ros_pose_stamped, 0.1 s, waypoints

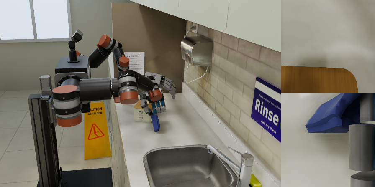R 478 -140 83, 1 -65 -76, -78 -48 40, 0, tips -97 -78 126, -87 -93 122, -50 -87 90, -26 -103 88. L 543 104 121, 4 40 -92, 97 19 12, 144, tips -104 34 147, -157 205 127, -125 219 128, -95 235 127. Camera 173 -1768 840, 13 93 -34, 99 -14 0
right_pose: {position: {x: 0.4776, y: -0.1396, z: 0.0829}, orientation: {x: 0.846, y: -0.406, z: 0.153, w: 0.309}}
right_gripper: {position: 0.0000}
right_thumb: {thumb_x: -0.0970, thumb_y: -0.0781, thumb_z: 0.1256}
right_index: {index_x: -0.0871, index_y: -0.0929, index_z: 0.1224}
right_middle: {middle_x: -0.0498, middle_y: -0.0867, middle_z: 0.0897}
right_ring: {ring_x: -0.0263, ring_y: -0.1034, ring_z: 0.0877}
left_pose: {position: {x: 0.5427, y: 0.1037, z: 0.1210}, orientation: {x: -0.612, y: -0.764, z: -0.170, w: 0.113}}
left_gripper: {position: 0.1442}
left_thumb: {thumb_x: -0.1038, thumb_y: 0.0339, thumb_z: 0.1474}
left_index: {index_x: -0.1572, index_y: 0.2051, index_z: 0.1266}
left_middle: {middle_x: -0.1251, middle_y: 0.2187, middle_z: 0.1281}
left_ring: {ring_x: -0.0947, ring_y: 0.2346, ring_z: 0.1268}

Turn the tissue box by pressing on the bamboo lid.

right_pose: {position: {x: 0.4756, y: -0.1403, z: 0.0828}, orientation: {x: 0.844, y: -0.411, z: 0.155, w: 0.308}}
right_thumb: {thumb_x: -0.0972, thumb_y: -0.0783, thumb_z: 0.1254}
right_middle: {middle_x: -0.0500, middle_y: -0.0870, middle_z: 0.0904}
left_pose: {position: {x: 0.5435, y: 0.1030, z: 0.1211}, orientation: {x: -0.612, y: -0.764, z: -0.170, w: 0.113}}
left_gripper: {position: 0.1445}
left_thumb: {thumb_x: -0.1039, thumb_y: 0.0349, thumb_z: 0.1472}
left_index: {index_x: -0.1582, index_y: 0.2065, index_z: 0.1256}
left_middle: {middle_x: -0.1257, middle_y: 0.2197, middle_z: 0.1275}
left_ring: {ring_x: -0.0947, ring_y: 0.2347, ring_z: 0.1268}
